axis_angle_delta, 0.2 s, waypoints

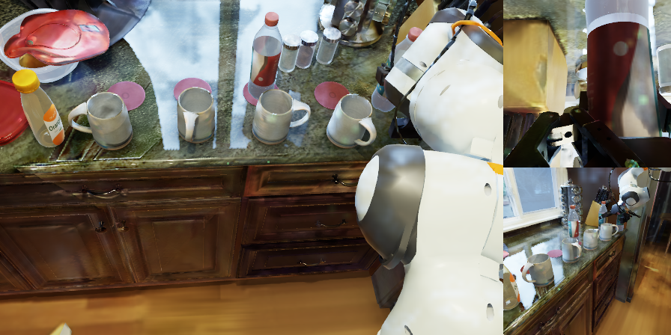R 765 -147 337, 85 10 -52, -12 99 0, 62. Camera -27 197 1091, 54 -4 -84, 7 -99 9

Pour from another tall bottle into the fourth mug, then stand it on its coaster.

position: 0.0 -0.1 0.3; rotation: -0.93 0.21 -0.30 0.1; gripper: 2.2
